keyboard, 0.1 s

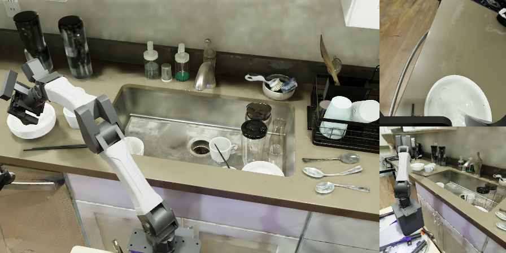R -543 860 988, -77 61 19, 0 -30 95, 66. Camera 993, 0 68 73, 100 0 0

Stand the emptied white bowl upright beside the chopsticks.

> f1 z8
